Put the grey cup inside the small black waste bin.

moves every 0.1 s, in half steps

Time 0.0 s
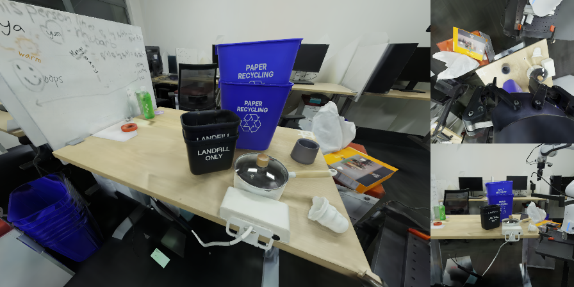C532 R621493355496599512426505433088e661433234

R487526511500506500491
R474550520497512499491
R471556523497514499493
R462570528497516499492
R458576532498518501492
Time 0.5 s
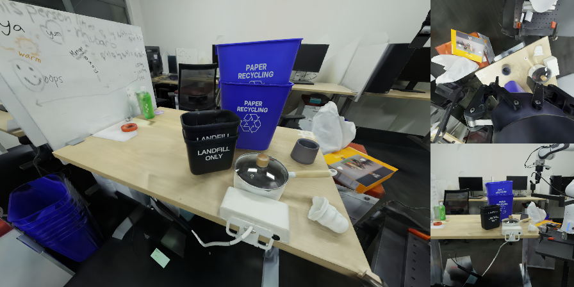C532 R618501358498599510423505437074e658431238

R454582534498520501493
R461562526499518503500
R461564526498518501491
R460568527499520503491
R455578531497522504493
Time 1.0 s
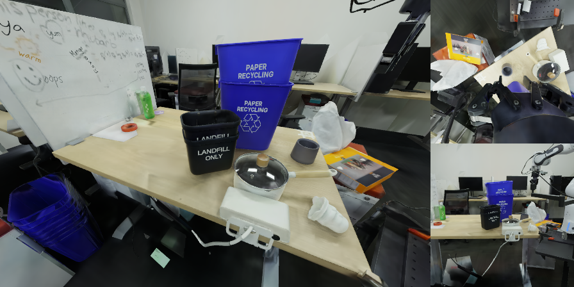C532 R612514362500600509417505445061e653429245

R463564525497518504500
R462568528497518504492
R461570529499520503492
R457578530499522503492
R464564522499518503500
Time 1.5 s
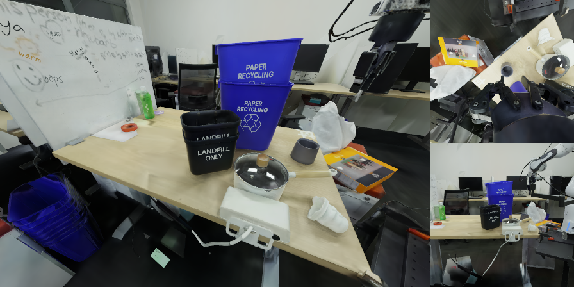C532 R607527367501600507412504454053e647427255

R463568525496518502492
R462572528497518504492
R458580532497522504491
R465562529499518503500
R465568529498518501495
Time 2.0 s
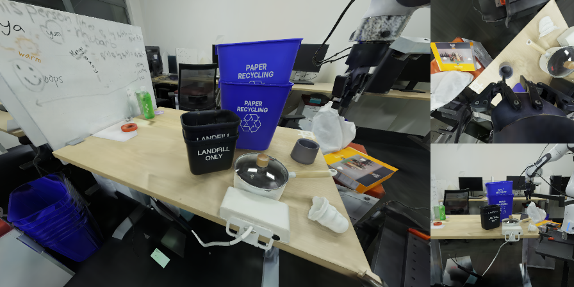C532 R602541370501600504408503462044e640426266

R462570532499520503495
R458576537497522504500
R465562533499518503500
R466566535498518501500
R466568535498520501500
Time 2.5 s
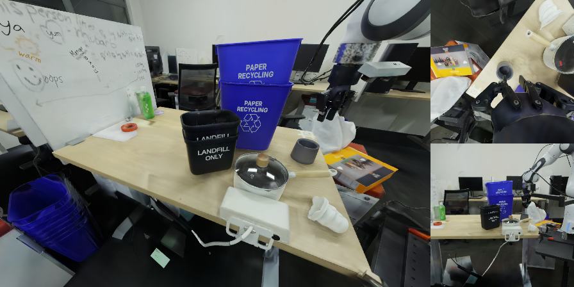C532 R597553374502600502404502471040e633428276

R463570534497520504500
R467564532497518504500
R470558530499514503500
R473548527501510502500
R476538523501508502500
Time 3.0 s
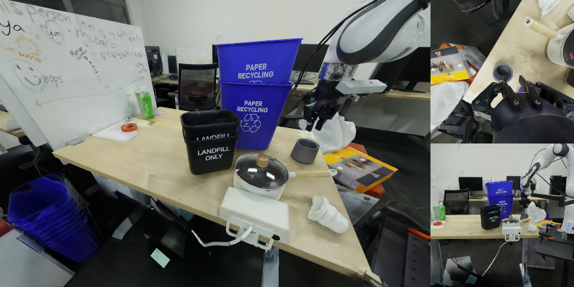C532 R594565378502600501402502478040e626431285

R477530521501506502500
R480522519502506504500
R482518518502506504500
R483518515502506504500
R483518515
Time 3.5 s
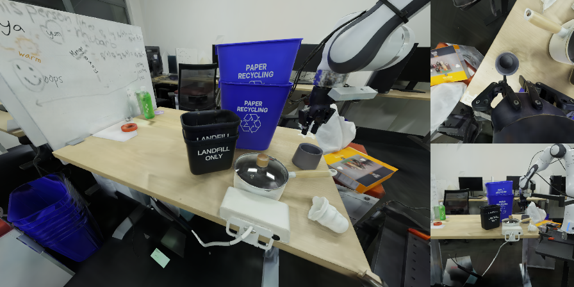C532 R592569379502600500402502480040e623433289

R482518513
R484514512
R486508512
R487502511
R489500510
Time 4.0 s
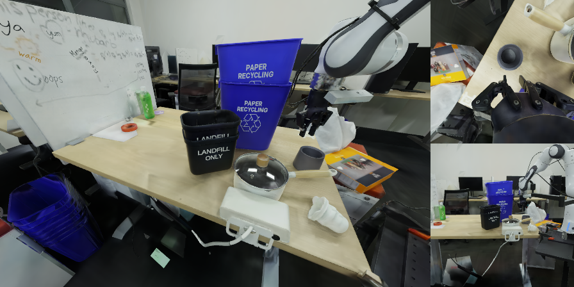C532 R591571380502600500402502480040e622434291

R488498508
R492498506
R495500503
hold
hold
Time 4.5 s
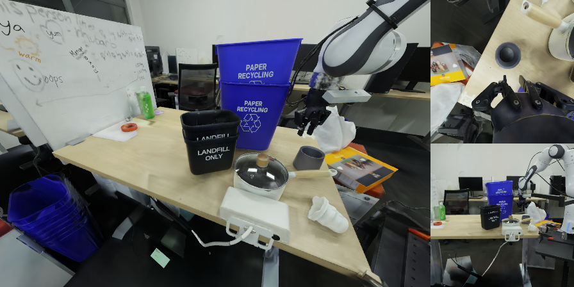C532 R590571381500600501402501481040e622434291

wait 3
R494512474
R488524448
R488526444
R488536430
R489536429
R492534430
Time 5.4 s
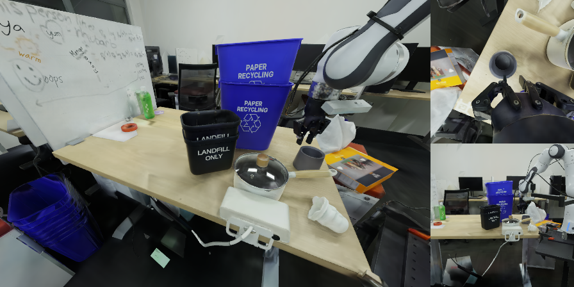C532 R587578372500600501402501482040e620435291

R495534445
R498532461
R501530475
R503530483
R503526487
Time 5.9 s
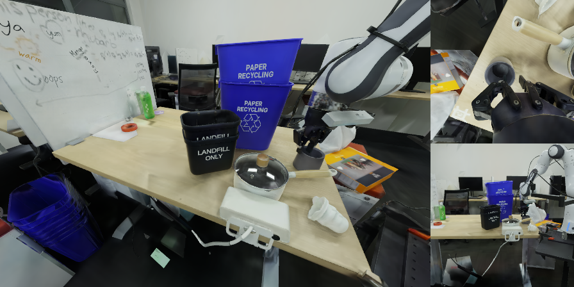C532 R586584367500600501402501482040e619435291

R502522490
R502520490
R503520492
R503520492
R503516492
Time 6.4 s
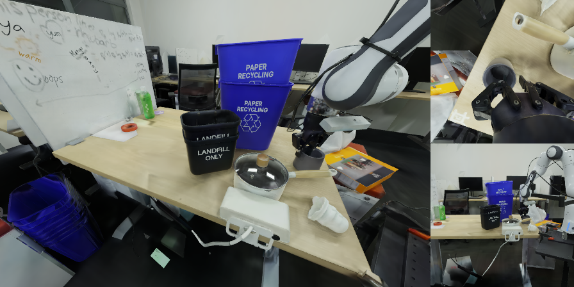C532 R586587367500600501401501483040e617437294

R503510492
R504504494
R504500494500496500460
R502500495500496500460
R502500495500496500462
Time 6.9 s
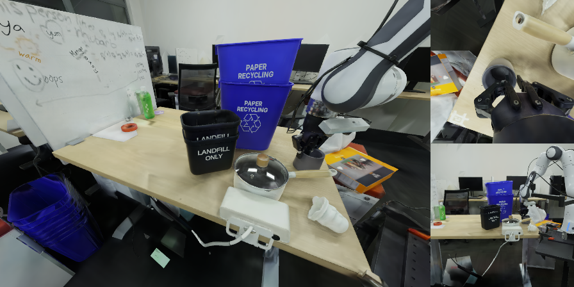C532 R586588367501600501402501483023e616437294

R502500495500496500472
R503500496500496500482
R504500496500498500491
R504500496500498500490
R504498496500500500490
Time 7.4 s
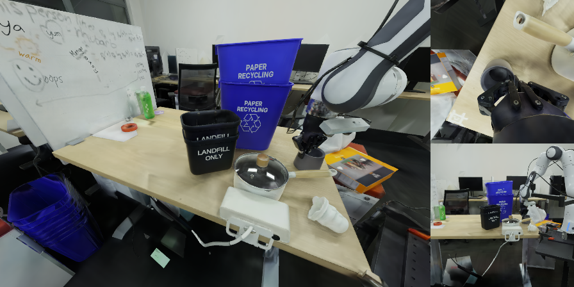C532 R586588366500600501402501481009e616437294

R504498496
R504498496
R504498496
R504498496
R503500496
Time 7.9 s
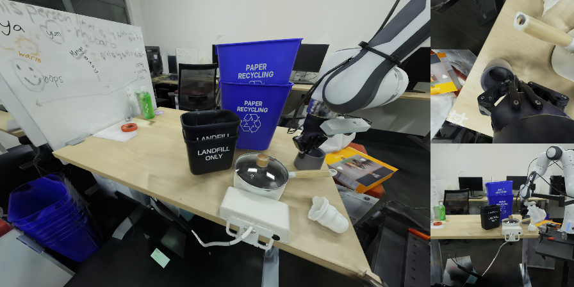C532 R586588366500600502402501481009e617437294

R504500498
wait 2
R498472496
R495446494
R485406487
R473368482
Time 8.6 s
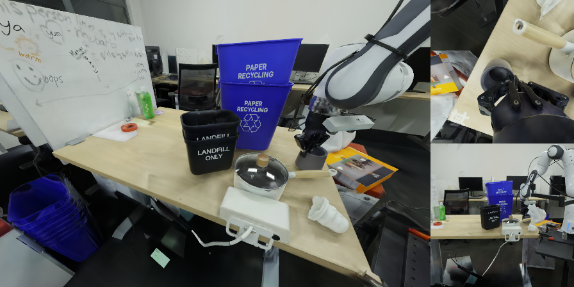C532 R586584365500600501402500481009e619435290

R461342475500498500490
R455330469501498502490
R449332465
R444340463501500502490
R436350465
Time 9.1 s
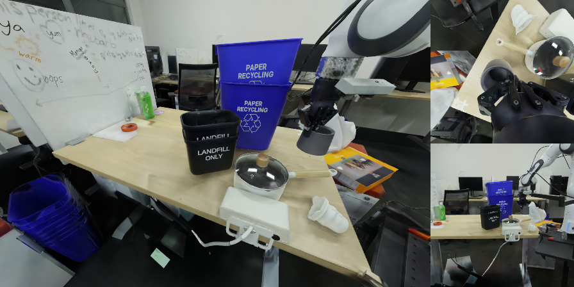C532 R576558359496600499402496478009e629428274

R426356468502500499490
R414362476
R405368480503502496490
R394378488503502496490
R385388493503502496490
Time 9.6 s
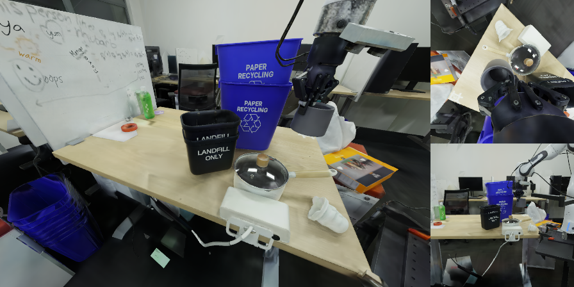C532 R560537351494600499403494476009e634426266

R388406500501502497490
R392424507
R395438514499504498490
R394454519
R389462524497506499490
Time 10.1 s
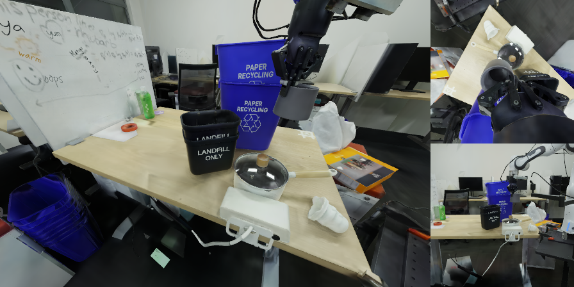C532 R543525350492600500404493474009e630427268

R386466523497506499490
R384470527
R381474530497504499490
R380478533
R380486537
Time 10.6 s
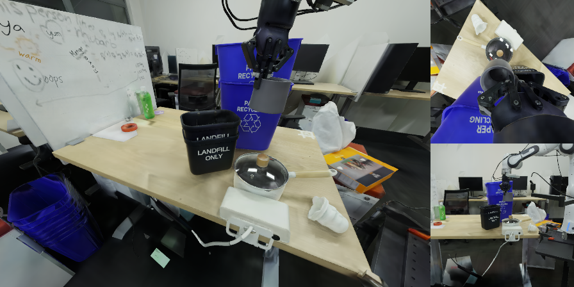C532 R525522352491600500404491473009e620430275

R382492541497504499490
R383494543
R384500544497504499490
R388502544497506499490
R396504543497506499490
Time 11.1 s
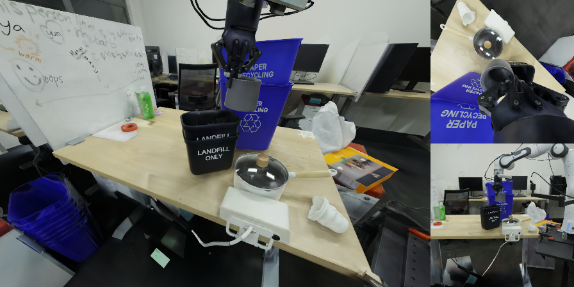C532 R508523358490599500405490471009e608436283

R411502537496506497490
R425500533496506497490
R434498528497506499490
R443496524497506499490
R450496520497506499490
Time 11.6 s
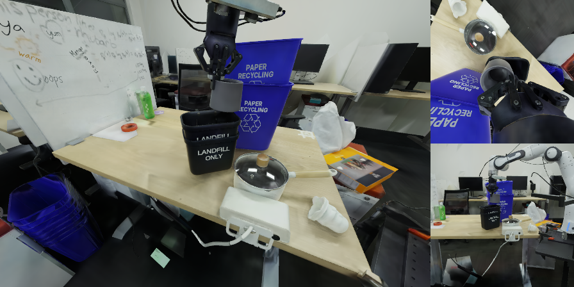C532 R498525362489599499405490471009e599442289

R457496517497508499490
R461496515497508499490
R464496513497508499490
R466496512496506497490
R468496512498506496490
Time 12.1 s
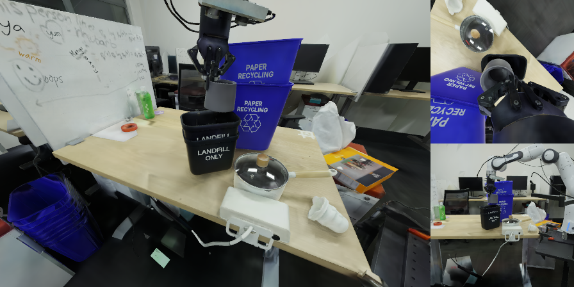C532 R494526364489599498405489471009e596446292

R473494509499508498490
R477494507499508498490
R483492506499508498490
R485490505499508498490
R487490504499506498490
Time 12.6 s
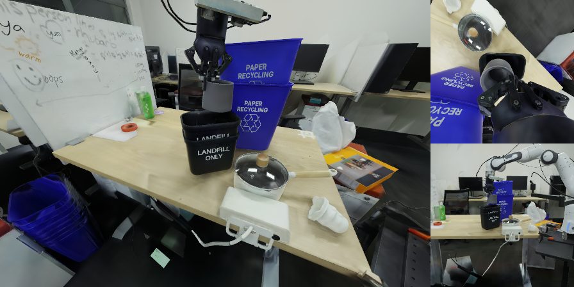C532 R492526365489599498405489471009e595447293

R488492504499506498490
R488492504
R491494504
R496496504
R500498504
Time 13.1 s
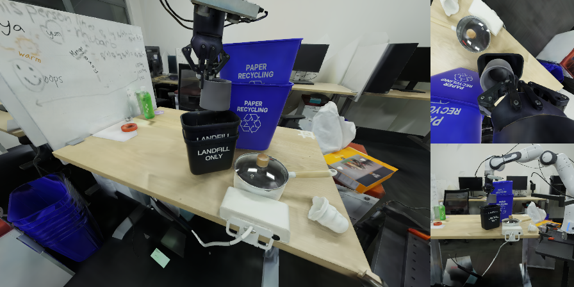C532 R490525365489599498404489474009e593449294

R503500505
R504500503
R505500502
R505500502
R505500502
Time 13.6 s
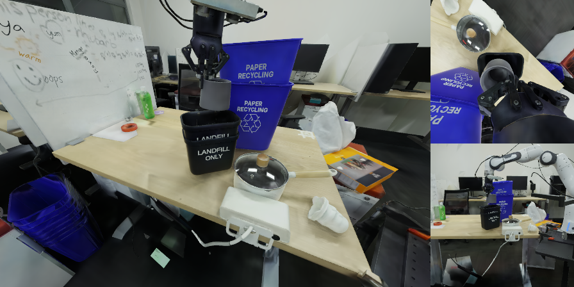C532 R490525365490599498404489473009e593449294

R504500500
hold
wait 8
R500514500
R498528501
R496544502
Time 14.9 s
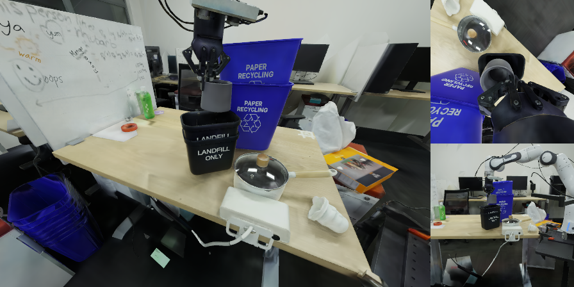C532 R491527365491600497404490473009e593449294

R493554504
R488562508501500506490
R487566509501498506490
R487568509501498506490
R487568509501498506490
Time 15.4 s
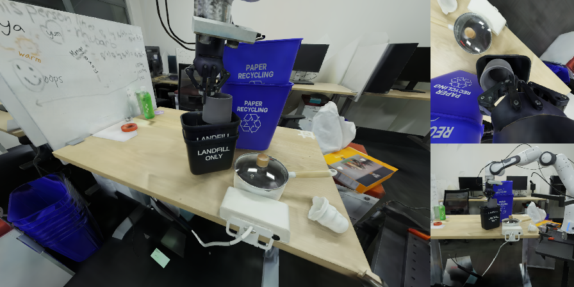C532 R492538364492600497404491474009e592450295

R487568509501498506490
R487566509501498506490
R487566509501498506490
R485566510501496506490
R485566510502496508490
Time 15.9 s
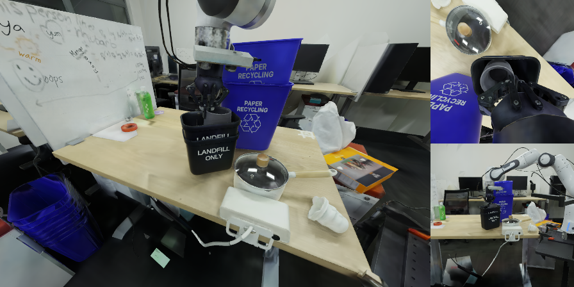C532 R492549364492600497404491474009e591452296

R485566510502496508490
R487566509502496508490
R487566509501496506490
R487564509501496506490
R487562509501498506490
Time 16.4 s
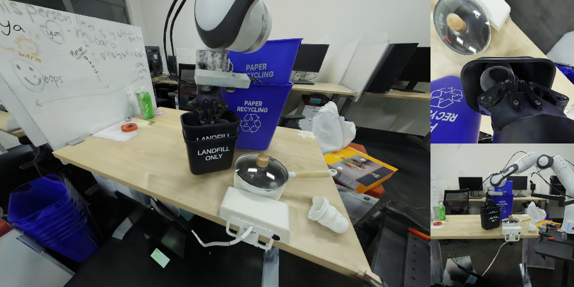C532 R492560364492600497404491474009e589455298

R487560509501498506490
R486554507501498506490
R486542507501496506490
R486534507501496506490
R486530507501496506490
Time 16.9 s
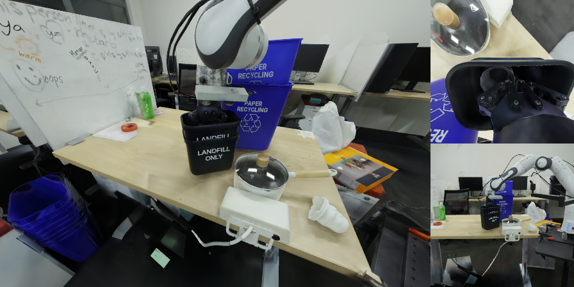C532 R492568364492600497404491474009e587458299

R487528509501498506490
R488524508502498508490
R488524508502498508490
R487524506501498506490
R487526506501498506490
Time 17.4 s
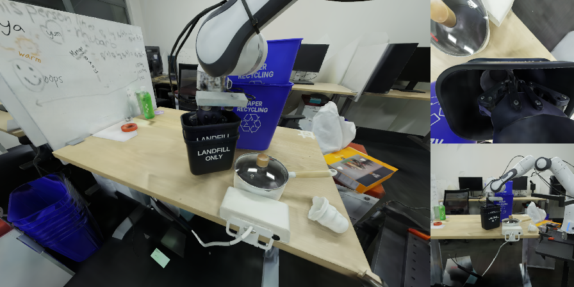C532 R492572364492600497404491474009e586459299

R486522507501498506490
R486518507501498506490
R486514507501498506490
R487510509501496506490
R487508509501496506490
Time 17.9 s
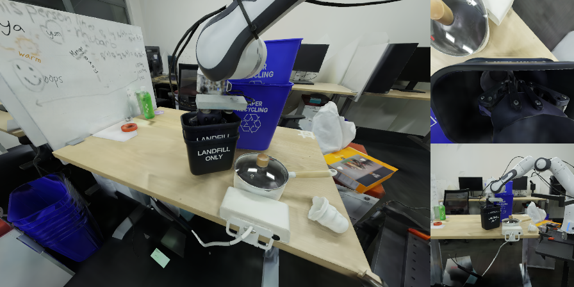C532 R492573365491600498404491474009e586460300

R487506506501498506490
R491506504
R496502504
hold
hold
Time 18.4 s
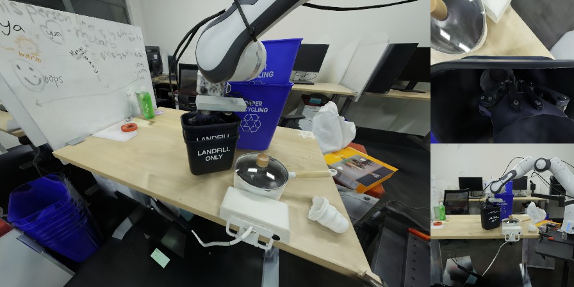C532 R490574365488599498404488473009e586461300

hold
hold
hold
R500500500499500498515
R500500500499500498515
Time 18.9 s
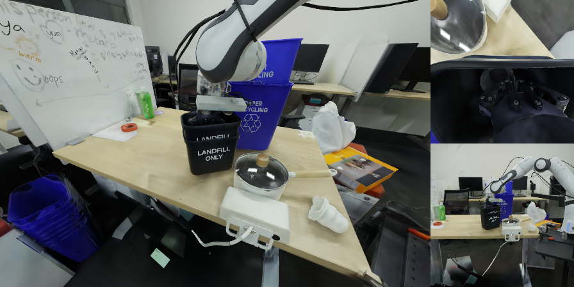C532 R490574365488599498404488473010e586461300

R500500500499500498515
R500500500499500498514
hold
R503504496
R503504496
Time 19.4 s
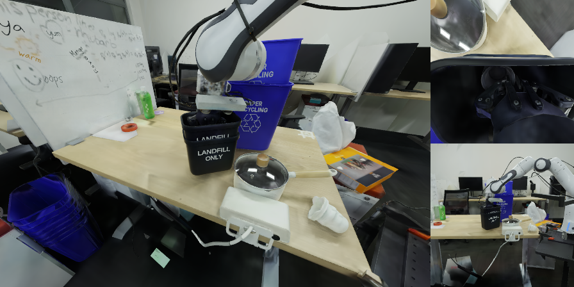C532 R490574366488599498404488473024e585461300

R503504496
R503502496
hold
hold
hold
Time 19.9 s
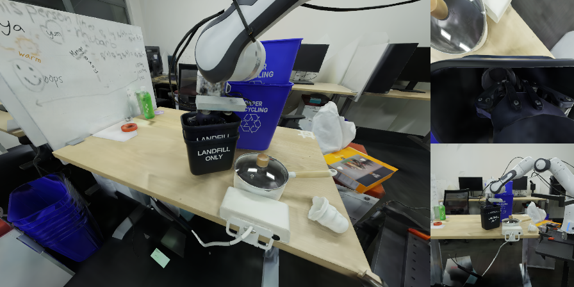C532 R490574365489599497404489473024e585461300

R500480500
R500460500
R502432499
R506408499
R513384498
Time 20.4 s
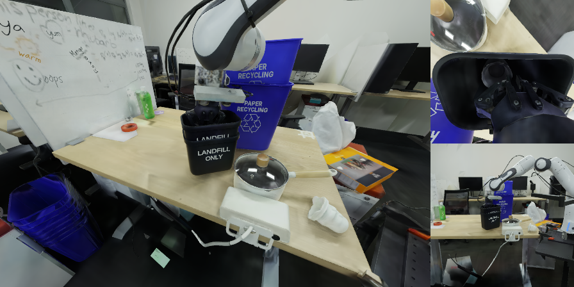C532 R489567366489599497405489472024e586459299

R519368497
R522356496
R525354496
R527354496500502500540
R528358497500502500540
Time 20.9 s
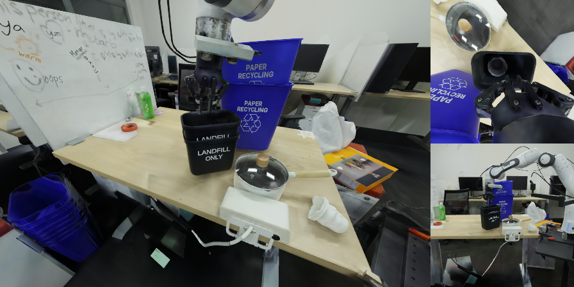C532 R491541366489599497405488472031e592451295

R523402497500502500540
R517444498500504500540
R513482500500504500540
R512502501500504500534
R512506501500504500525
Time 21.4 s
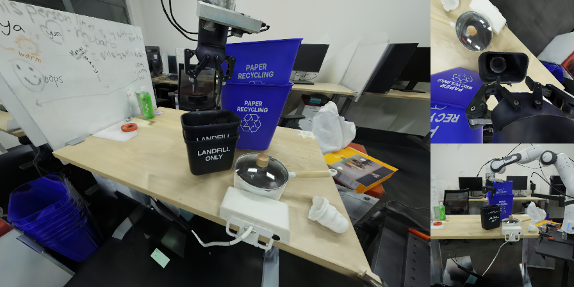C532 R492531366488599497405488472076e594448293

R509506500500504500516
R509504500500504500507
R506502499
hold
R501496497
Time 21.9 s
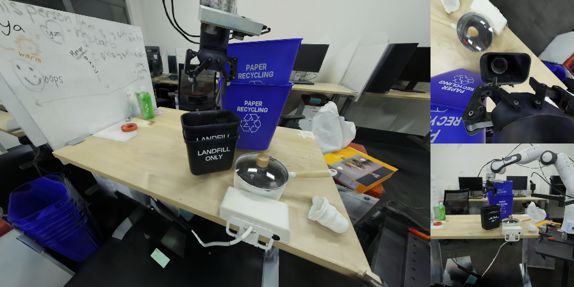C532 R494532366489599497404489473088e594448294

R499494498
R497494499
R498496501
hold
hold
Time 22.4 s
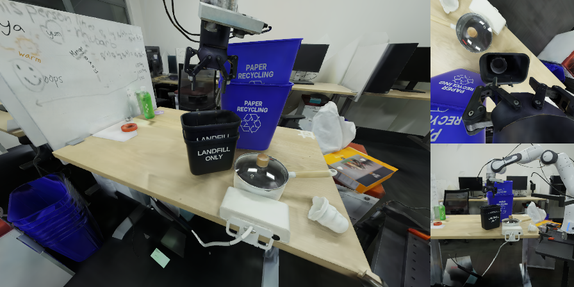C532 R493531366488599497404488473088e595447293

hold
hold
hold
hold
hold
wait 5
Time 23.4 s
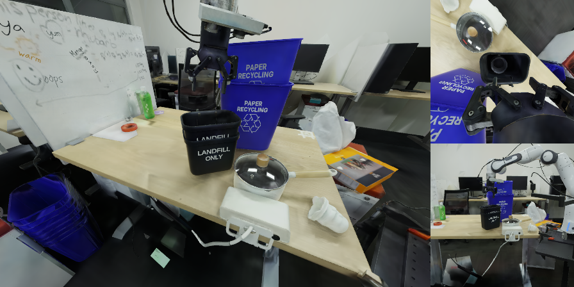C532 R494531366488599497404488473088e595447293

hold
hold
hold
hold
hold
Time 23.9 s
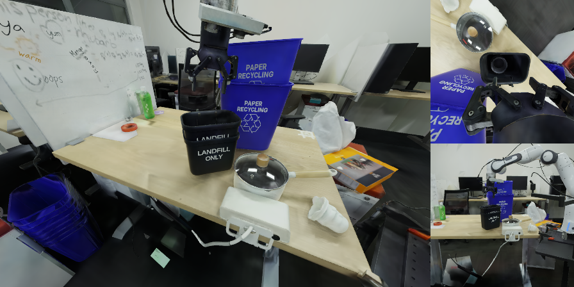C532 R494531366488599497404488473088e595447293

done
